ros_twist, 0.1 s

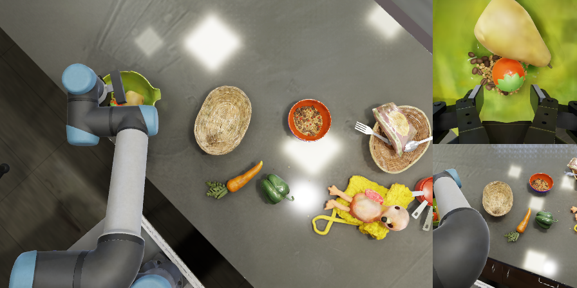R 304 494 85, 0 -1 -100, -53 -85 1, 50. Camera 333 63 1367, 9 8 -99, 69 -72 0

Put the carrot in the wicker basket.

twist: {linear: {x: -0.001, y: -0.001, z: 0.044}, angular: {x: 0.00, y: 0.00, z: 0.00}}
gripper: {position: 0.056}
